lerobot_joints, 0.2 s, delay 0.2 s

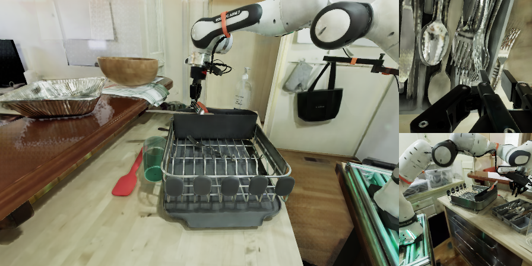R joints -15 52 -1 -56 15 105 -32, 750 -152 123, 1 24 -97, -19 95 24, 24. Camera 387 614 397, 36 -82 -44, -91 -41 3
{"j1.pos": -15.3, "j2.pos": 52.4, "j3.pos": -1.1, "j4.pos": -56.0, "j5.pos": 15.1, "j6.pos": 104.8, "j7.pos": -31.7, "grip.pos": 27}

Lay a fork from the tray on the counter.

{"j1.pos": -16.0, "j2.pos": 56.4, "j3.pos": -0.2, "j4.pos": -50.6, "j5.pos": 15.8, "j6.pos": 103.4, "j7.pos": -32.2, "grip.pos": 28}
